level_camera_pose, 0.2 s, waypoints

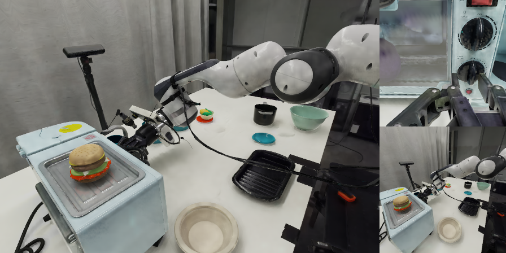R -253 399 542, -63 28 -72, -75 0 66, 31. Camera 488, -1 46 89, 100 3 0
R437600386437528428425500566031

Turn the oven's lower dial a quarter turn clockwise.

R436599387435524428426500567032
